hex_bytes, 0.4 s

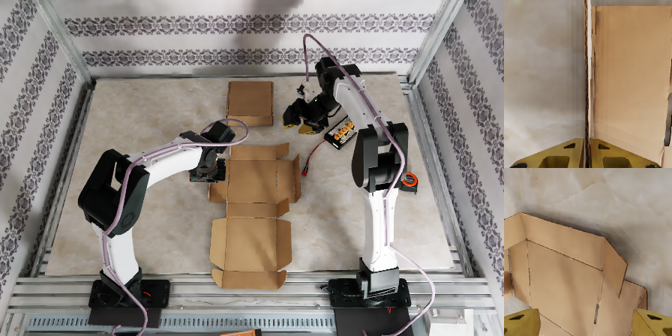R 109 847 623, -54 84 1, 84 54 7, 49. L -141 924 507, -6 97 25, 100 6 -2, 1. Camera 966, -1 87 50, 100 2 0

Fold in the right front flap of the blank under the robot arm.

7A987B93E7D47DF7EA774800800800800800800FFF
